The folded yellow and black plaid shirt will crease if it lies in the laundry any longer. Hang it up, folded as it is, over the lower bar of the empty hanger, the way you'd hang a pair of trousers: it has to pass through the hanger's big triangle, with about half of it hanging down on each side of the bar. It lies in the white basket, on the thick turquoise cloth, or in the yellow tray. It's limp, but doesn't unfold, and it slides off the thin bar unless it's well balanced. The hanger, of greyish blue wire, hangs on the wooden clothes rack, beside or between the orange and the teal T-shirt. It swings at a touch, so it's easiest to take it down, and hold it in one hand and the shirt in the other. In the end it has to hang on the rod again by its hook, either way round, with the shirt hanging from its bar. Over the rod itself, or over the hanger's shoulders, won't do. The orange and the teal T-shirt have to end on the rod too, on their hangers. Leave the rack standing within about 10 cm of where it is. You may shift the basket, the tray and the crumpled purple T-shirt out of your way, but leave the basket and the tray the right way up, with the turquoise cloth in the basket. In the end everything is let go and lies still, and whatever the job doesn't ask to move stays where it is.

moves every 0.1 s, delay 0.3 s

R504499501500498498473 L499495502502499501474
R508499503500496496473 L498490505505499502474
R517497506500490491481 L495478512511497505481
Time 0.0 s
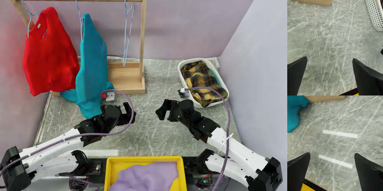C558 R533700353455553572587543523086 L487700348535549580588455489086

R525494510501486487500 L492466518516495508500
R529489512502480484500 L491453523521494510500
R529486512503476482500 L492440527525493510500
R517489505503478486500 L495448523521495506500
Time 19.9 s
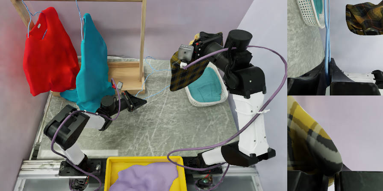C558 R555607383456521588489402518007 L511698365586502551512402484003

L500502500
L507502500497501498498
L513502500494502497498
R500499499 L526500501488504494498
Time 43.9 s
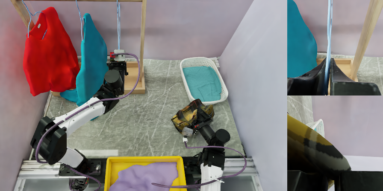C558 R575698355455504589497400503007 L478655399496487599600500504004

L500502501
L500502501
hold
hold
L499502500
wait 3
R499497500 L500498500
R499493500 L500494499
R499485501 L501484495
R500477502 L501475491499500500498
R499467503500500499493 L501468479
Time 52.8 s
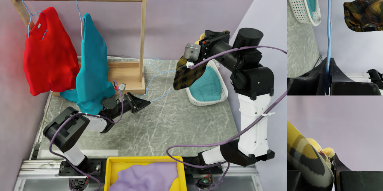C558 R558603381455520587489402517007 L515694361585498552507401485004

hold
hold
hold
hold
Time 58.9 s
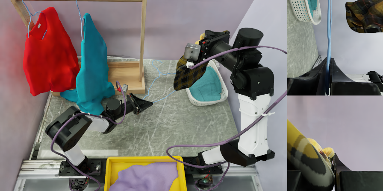C558 R558603381455520587489402517007 L522695359586500551505401490004

L533483499491497493498
L522473500494497495498
L512465502495497497498
L506465502497498499498
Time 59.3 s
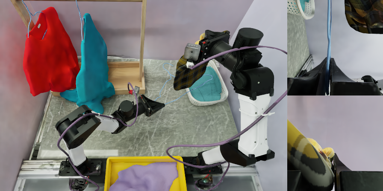C558 R558603381455520587489402517007 L536691357586498550499400498004

R500507500 L501452500
R500513500 L498443498
R500516500 L497445498
R501517498501500501493 L496444497
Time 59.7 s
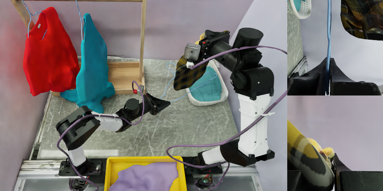C558 R558603381455520587489402517007 L539686358585500552499400503004

R501516498504500501493 L494447497
R501520498504500501493 L492448497
R506522491504501501493 L490446499
R510521486505501502493 L488445499
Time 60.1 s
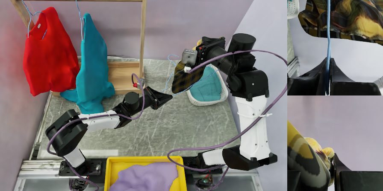C558 R558613381455525586488403522007 L539671358585498552497400502004

R516514475506501502493 L489457498
R520506467506501502493 L491470497
R522499465506500502493 L492480496499503500498
R519505466506500502493 L492481498
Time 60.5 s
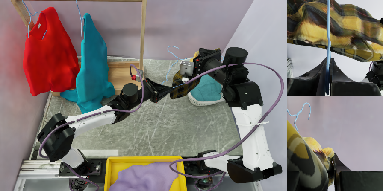C558 R560625377456527585488404524007 L536657359584498554497400502004

R516517468504499501493 L491476499501502498498
R513526470 L490471499502502496498
R511530474503498501493 L490467499503502495498
R509533477504498502493 L489464500503502495498
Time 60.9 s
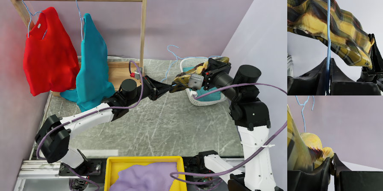C558 R567626365458520588491402517007 L535657360585503552500400505004

R507536480504498502493 L488462501504501495498
R505538484505498503493 L487461500504501494498
R503539488507498503493 L488461499505500494498
R501540491507498504493 L487462500505500494498
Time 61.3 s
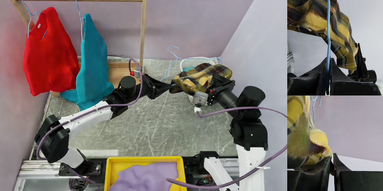C558 R572637355458516590493401514007 L534656361587505549502400507004

R499527495504498503493 L488461499505499493498
R498522500502498503493 L488459499506499492498
R497520502501498503493 L489458498507499492498
R498528503500499503493 L489456497507499492498
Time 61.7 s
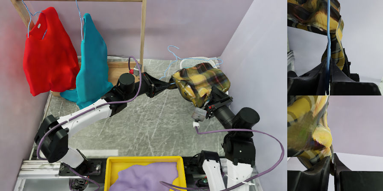C558 R573648350459507591494400505007 L533656362588507548504400509004

R499528503498500504493 L490455497507500491498
R500523503498500503493 L490455496508500491498
R500519504498500503493 L491456495508500491498
R501520505497501503493 L492457494508500491498
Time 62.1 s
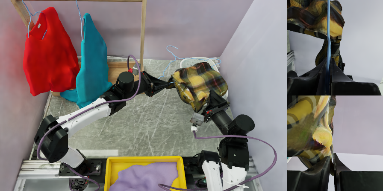C558 R573652349458502591495400500007 L532656363587509548504401510004

R500520505496501503493 L492457494508500491498
R500521505495501503493 L492456494508500491498
R501521505495501502493 L492456493508500491498
R502520505495501502493 L492458493507500492498
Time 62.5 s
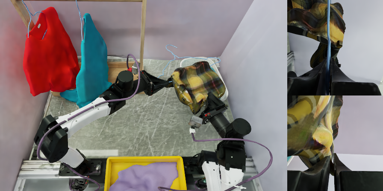C558 R572655349457499590496400497007 L532655363587508549504401510004

R503518505494501502493 L493466494506500493498
R503516505494501502493 L494471495505501494498
R503515505494501502493 L494473495505501494498
R501515505494501502493 L494474495505500494498
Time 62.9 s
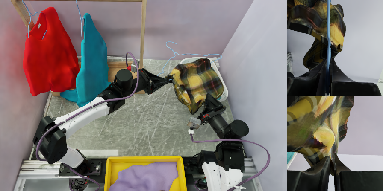C558 R572657349457499590496400497007 L531651363587505549502400507004

R502515505494501502493 L495475495505500494498
R502514505494501502493 L496478496504500495498
R504512505495502502493 L498484498504500496498
R502510504495501502493 L500491500503500498498
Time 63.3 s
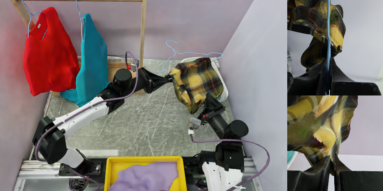C558 R571657349456499590496400497007 L530648362587503548500400506004

R502509503496501501493 L500496501
R502507503496501501493 L500498501
R502506502497501501493 L500498501
R502505501 L500499502
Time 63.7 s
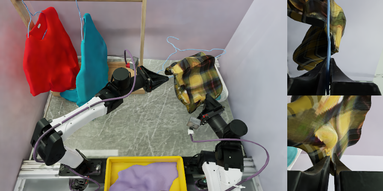C558 R571659350456500590497400499007 L530645361588500548497400504004

R501503500
hold
L501502501
R500498499 L501504500
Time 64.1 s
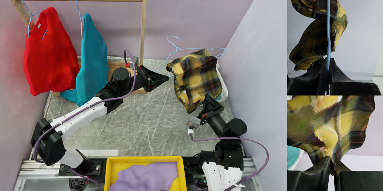C558 R571660350456502590498400502007 L530643361588498548496400503004

R499496499 L502506500
R498495499503499499493 L502508500
R497494499503498499493 L502509500498500502498
R497494499503498499493 L502509500498500502498
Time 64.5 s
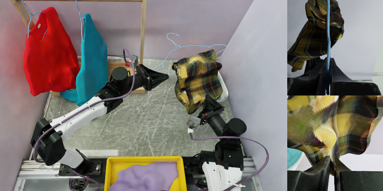C558 R572662351458504591499400504007 L530642362588496548495400501004

R498493498503499499493 L502509500498500502498
R498493498503499499493 L502510500497500503498
R498491498504499499493 L502511500497500503498
R499491498504499499493 L502511500497500503498
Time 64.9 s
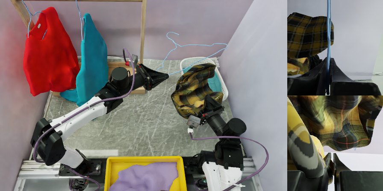C558 R573663351459505591499400505007 L530641362587495549494400500004

R499487498505500499493 L501511500497500503498
R499491498503499499493 L501510501497500503498
R498494498 L501509501497500502498
R500494498 L501507500
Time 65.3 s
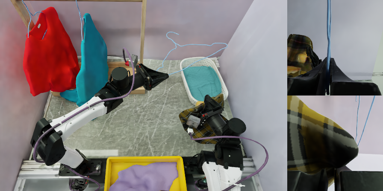C558 R573662351459504591499400504008 L529642362587496549494400501004

R499494498 L501505500
R499494498 L500504500
R501495499 L500503500
R501497500 L500503500
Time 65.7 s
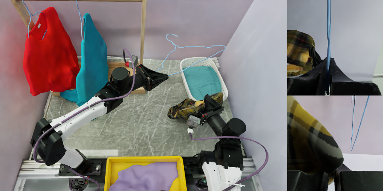C558 R572662351457504590499400504008 L530643362587498549496400502004

L500503500
L500503500
L500503500
L500503500
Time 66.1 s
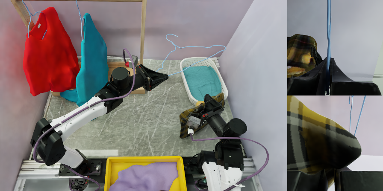C558 R572660350457503590498400502008 L530643362587498549496400502004

L500503500
hold
hold
hold
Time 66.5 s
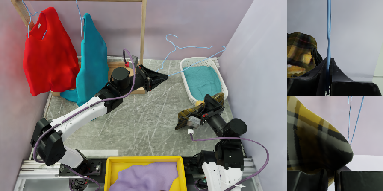C558 R572660350457503590498400502008 L530644362587498549496400503004

hold
hold
hold
hold
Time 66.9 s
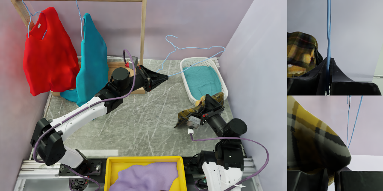C558 R572660350457503590498400502008 L530644362587498549496400504004

hold
hold
hold
hold
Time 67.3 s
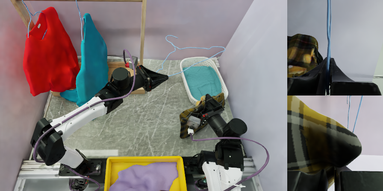C558 R572660350457503590498400502008 L530644362587498549496400504004

hold
hold
hold
hold
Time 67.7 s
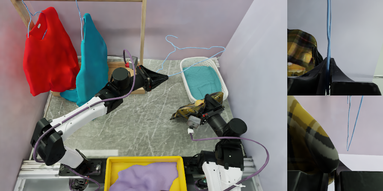C558 R572660351457503590498400502008 L530644362587498549496400504004

hold
hold
hold
hold
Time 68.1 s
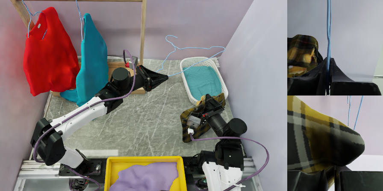C558 R572660351457503590498400502008 L530644362587498549496400504004

hold
hold
hold
hold
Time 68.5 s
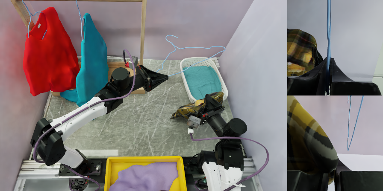C558 R572660351457503590498400502008 L530644362587498549496400503004

hold
hold
hold
hold
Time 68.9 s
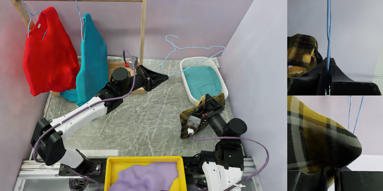C558 R572660351457503590498400502008 L530644362587498549496400503004

hold
hold
hold
hold
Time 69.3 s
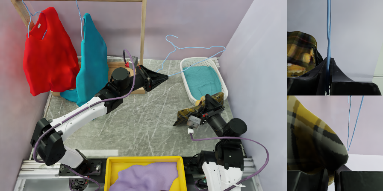C558 R572660351457503590498400502008 L530644362587498549496400503004

hold
hold
hold
hold
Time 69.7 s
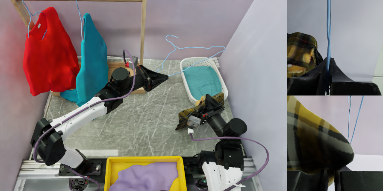C558 R572660351457503590498400502008 L530644362587498549496400503004

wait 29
R500494500 L499505500501500501498
R501488500 L497511500
R500473501499500499493 L494524499503500502498
R500458501 L491532498505500502498
R500459499499500499493 L491523498506500501498
R500461499498500499493 L489520499508500500498
R500465498496499498493 L488516498510500499498
R499460499495499498493 L487524497511501500498
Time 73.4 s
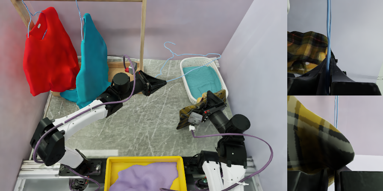C558 R572650352457503590498400502008 L528657362587503550501400506004

R500471500496499498493 L491516497509501500498
R499473499495499499493 L491515497509501500498
R498474498494498499493 L491517497510501500498
R498462498494498499493 L489529498510501501498
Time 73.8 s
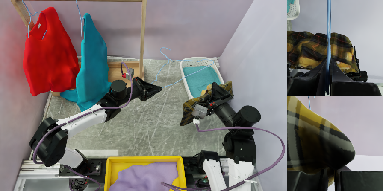C558 R572637352457503590496400502008 L525667362586503550502400502004

R498470498496498499493 L492522499508501501498
R499473498495499499493 L493523500508501501498
R498476498494499499493 L493526501508501501498
R498464498494499498493 L491538501508501502498
